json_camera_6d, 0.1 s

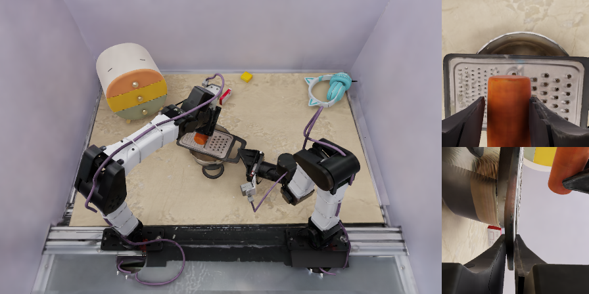R 69 21 984, -91 -27 32, -15 -50 -85, 7. L -52 -74 956, 25 -17 95, 92 34 -18, 42. Camera 974, 0 -47 -88
{"right": {"position": [0.069, 0.021, 0.984], "rotation": [-0.394, 0.821, -0.414, -0.149, -0.501, -0.852], "gripper": 0.007}, "left": {"position": [-0.052, -0.074, 0.956], "rotation": [0.294, -0.925, -0.240, 0.923, 0.340, -0.179], "gripper": 0.042}}

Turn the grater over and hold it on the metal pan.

{"right": {"position": [0.074, 0.031, 0.999], "rotation": [-0.409, 0.801, -0.437, -0.191, -0.544, -0.817], "gripper": 0.000}, "left": {"position": [-0.048, -0.075, 0.964], "rotation": [0.286, -0.925, -0.248, 0.929, 0.331, -0.165], "gripper": 0.000}}
